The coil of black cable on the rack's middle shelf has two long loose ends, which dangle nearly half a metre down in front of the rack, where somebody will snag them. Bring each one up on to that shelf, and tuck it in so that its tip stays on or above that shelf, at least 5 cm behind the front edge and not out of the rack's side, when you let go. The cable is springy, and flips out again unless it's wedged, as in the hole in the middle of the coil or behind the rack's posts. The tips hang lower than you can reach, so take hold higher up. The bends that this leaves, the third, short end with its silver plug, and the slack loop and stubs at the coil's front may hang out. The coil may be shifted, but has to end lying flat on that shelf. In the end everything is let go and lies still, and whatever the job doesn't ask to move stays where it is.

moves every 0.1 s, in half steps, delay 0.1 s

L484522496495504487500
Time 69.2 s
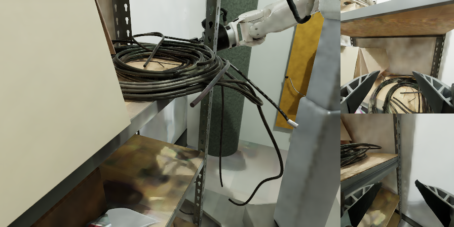C527 R504550454405529490491504600078e635492457 L515492368401497514514495599079e657483356

L469544493490510475500
L461544488489512473492
L461542488489512473492
L461546488489512473492
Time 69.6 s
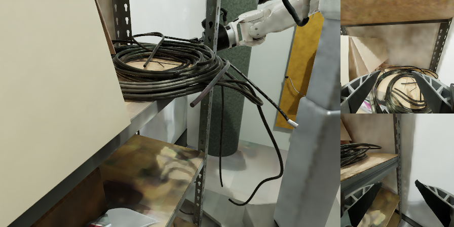C527 R504550454405529490491504600078e635492457 L509502367403516520520498598074e651487351

L461546488489512473495
L461546488489510473493
L459546488489510473495
L459548490489512473494
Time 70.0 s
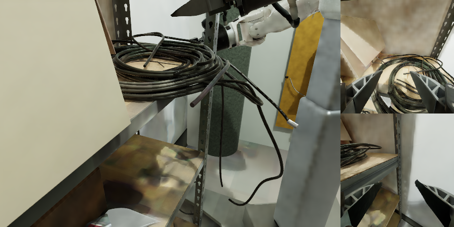C527 R504550454405529490491504600078e635492457 L502512365411538526528500596065e639494344

L459546490489512473500
L475526493494508483500
L477522494493506487495
L478534496492508481500
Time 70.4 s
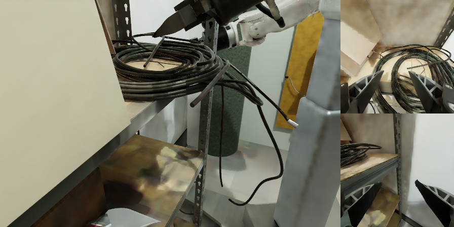C527 R504550454405529490491504600078e635492457 L495520364421554529535501594059e625498337

L475530493494508483500
L484516496497504492500
L488516497497502492500
L490518499495504489500
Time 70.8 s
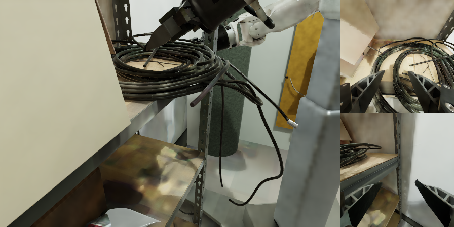C527 R504550454405529490491504600078e635492457 L492525363428562530539501592056e616498334

L488514497495504491500
L490514497497504492500
L490514497497502492500
L490514495497502494500
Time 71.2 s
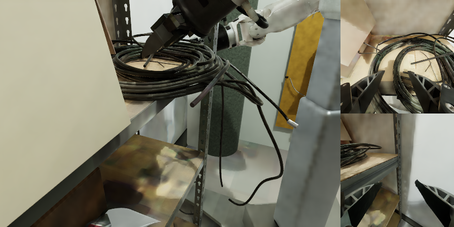C527 R504550454405529490491504600078e635492457 L490528363433567530541500591056e611498331

L490514497497504494500
L492512495497502494500
L496504498
hold
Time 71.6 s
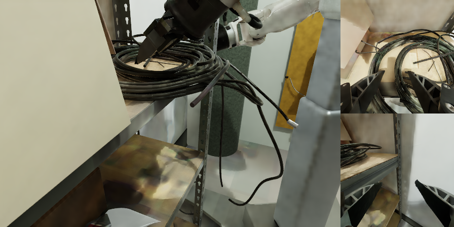C527 R504550454405529490491504600078e635492457 L488530362436570530542500591056e607497330

Le499496490
Le499496490
hold
hold
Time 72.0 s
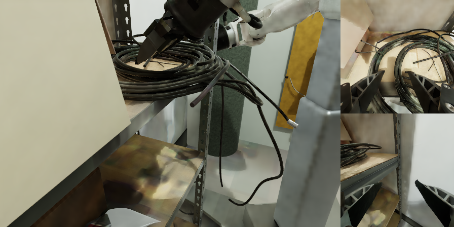C527 R504550454405529490491504600078e635492457 L488530362436571530542500591056e607497329

hold
hold
L496504502502500500494
L494510503500500500494
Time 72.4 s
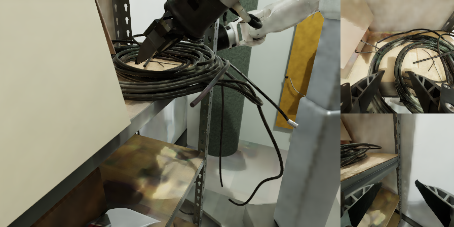C527 R504550454405529490491504600078e635492457 L488530362436571530542500591055e607497329

L491512505
L493508507
L491508505
L491510507
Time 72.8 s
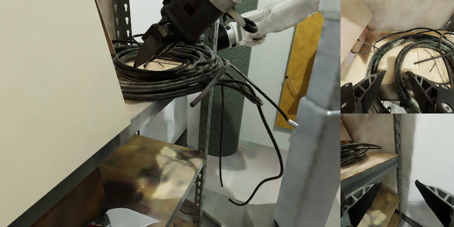C527 R504550454405529490491504600078e635492457 L487532363436571530542500591051e606497330

L491510507
L491508505
L491508505
L491510505
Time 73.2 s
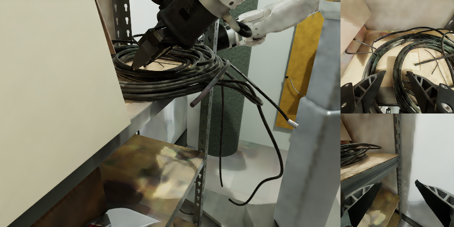C527 R504550454405529490491504600078e635492457 L485534364436571530542500591051e604497331

L491512507
L491508505e493498493
L491508505500500500494e493496493
L492510503500500500494
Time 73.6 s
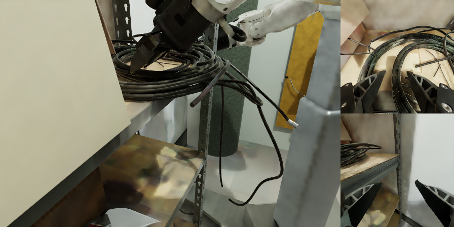C527 R504550454405529490491504600078e635492457 L484536365436571530542500591049e603498331

L491512505
L493508507
L496504504500500500460
L498502502500500500460
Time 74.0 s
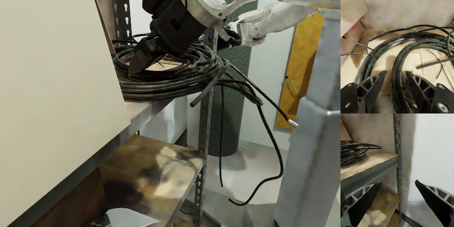C527 R504550454405529490491504600078e635492457 L482538367436571530543499590038e601498331

L498500496498500502469
L497500492498498502474
L497500492498498502474
L497500492498498502474
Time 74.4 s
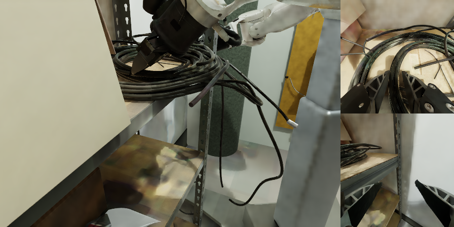C527 R504550454405529490491504600078e635492457 L483538367436571531543499590027e600497331

L497500492
L497498492
L497498492
L497500492
L497500492
L497500492
L497500492
L497500492
L486500503498506500490
L475500512498512500490
L468498517500516502490
L468500519500518502490
L470500517498516500490
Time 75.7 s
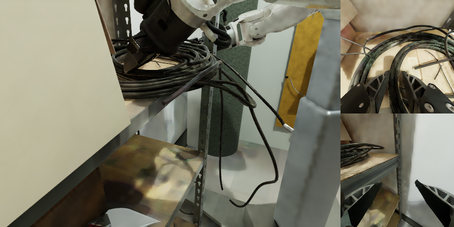C527 R504550454405529490491504600078e635492457 L478538370439571537551499586027e595496329

L475500514498512500490
L479500510500510502490
L487500505
L490500503500504500490
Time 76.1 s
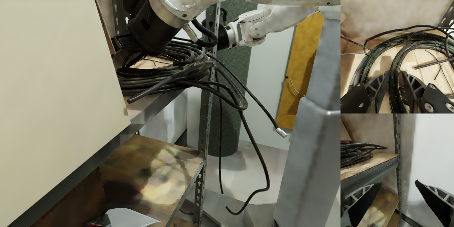C527 R504550454405529490491504600078e635492457 L474538373443571542558500581026e588493328

L487500505500506500490
L485498507498506502490
L487500507498506502490
L487500509500508500490
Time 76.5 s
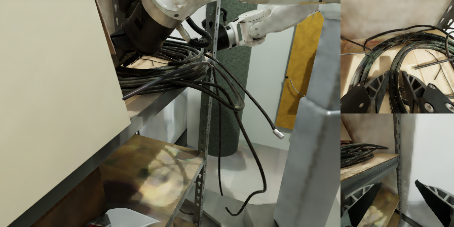C527 R504550454405529490491504600078e635492457 L472538375444571544562500579026e585492328

L491500505
L496498502
hold
hold
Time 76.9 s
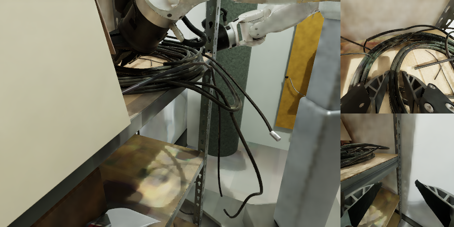C527 R504550454405529490491504600078e635492457 L471538375446571545564500577026e583491327

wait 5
L498500500500500502521
L498500500500500502521
L500500500500500500517
hold
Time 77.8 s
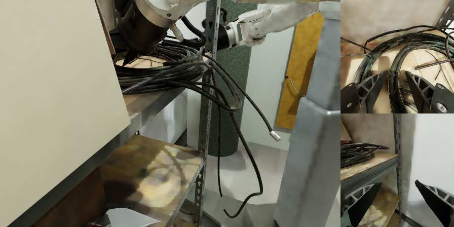C527 R504550454405529490491504600078e635492457 L470538375445571545564500577045e583491327

hold
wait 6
L522466484
L543432470500500502500
L559422472501498512500
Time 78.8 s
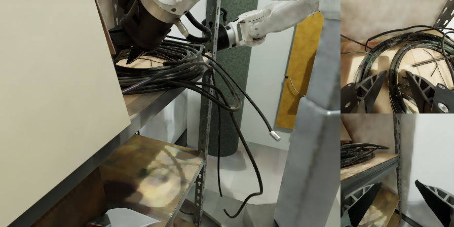C527 R504550454405529490491504600078e635492457 L474534373446571545564499577046e586491325

L576434485504498517500
L587446491504500517500
L586444488502498520500
L579458492500498520500
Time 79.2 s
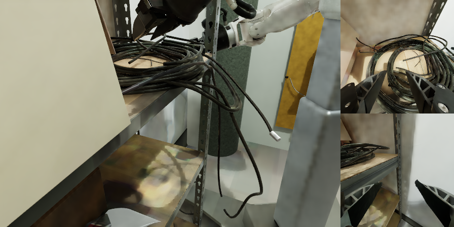C527 R504550454405529490491504600078e635492457 L489521369438564546563505578046e604491318

L575472497498500518500
L560480498496500516500
L562484498494500518500
L569486497492500519500
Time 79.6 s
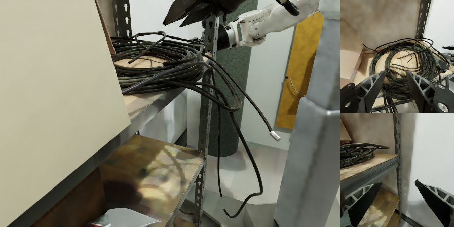C527 R504550454405529490491504600078e635492457 L502515369430556545561514578046e623488317

L562492498492500515500
L562496500490502517500
L568500499486502521500
L560506502488502515500
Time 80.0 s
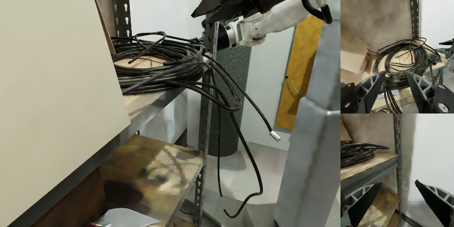C527 R504550454405529490491504600078e635492457 L515514368423548541558529576046e640480316

L558510502484504515500
L564514498478504520500
L550514501485504511500
L550520503485506509500e525456488
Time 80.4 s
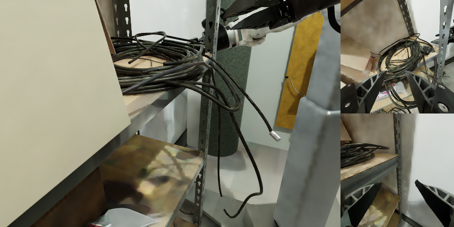C527 R504550454405529490491504600078e635492457 L527516368418543537556545570046e652469316

L552518499474508518500
L564540500471512511500
L559542498471514509500
L551544493467516505500
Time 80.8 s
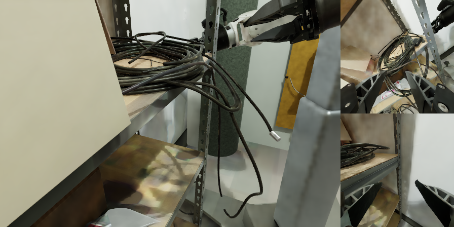C527 R504550454405529490491504600078e635492457 L537520368416541535554563556046e656461313

L547544493466516503500
L543542490465516505500
L543546492468516503500
L543546492468518503500
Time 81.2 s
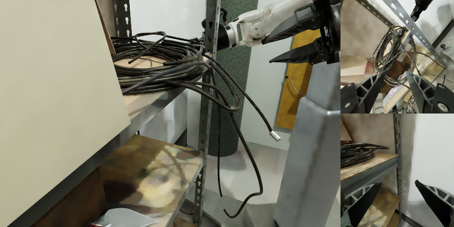C527 R504550454405529490491504600078e635492457 L546529366418547534557576531046e656456310

L543544492466518503500
L541544492466516503500
L539542494468516503500
L535542495468518503500
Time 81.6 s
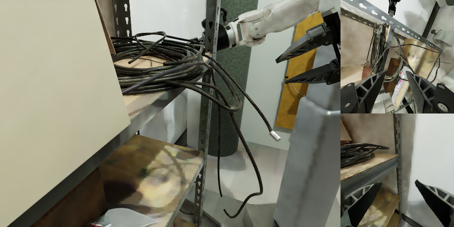C527 R504550454405529490491504600078e635492457 L554538364421553532557582503046e655454308

L528540499468520503500
L520538502470522503500
L516536506469524505500
L509536507469524505500
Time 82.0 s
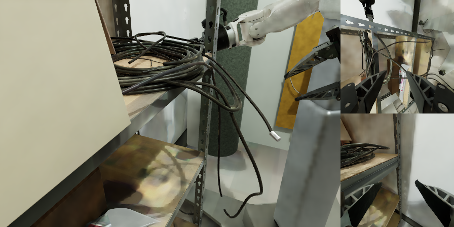C527 R504550454405529490491504600078e635492457 L559546364424558530552581475046e652455306

L505534511472524503500
L499530512474526503500
L495528514474528503500
L492530515474528503500
